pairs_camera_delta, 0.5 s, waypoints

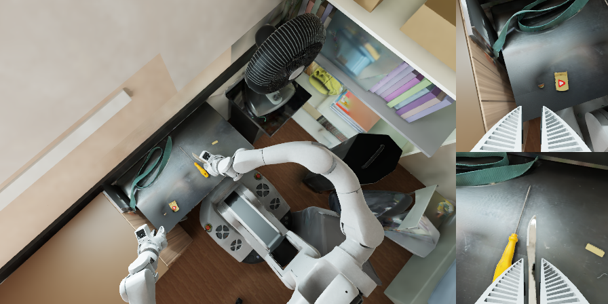R -108 56 1272, -36 -3 93, 53 -83 18, 23. L -320 361 1104, -14 -7 99, 89 -44 10, 27. Camera 1300, 0 -21 -98

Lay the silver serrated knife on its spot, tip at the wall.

R: position x=-12 y=+0 z=+25 rotation rx=-0.2 ry=+0.3 rz=-0.3 grip=+1 | L: position x=+0 y=+0 z=+0 grip=+2
